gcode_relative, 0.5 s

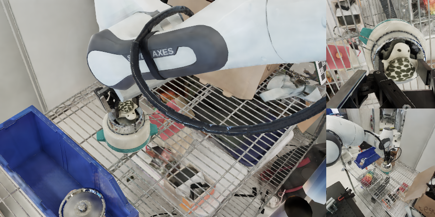R 778 162 107, 7 0 -100, 12 99 1, 54. Camera 293 483 718, 50 -46 -73, -68 -74 0

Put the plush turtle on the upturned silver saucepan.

G91 G1 X-0.2 Y-0.3 Z-0.4 A0.0 B0.1 C-0.1 S77.5
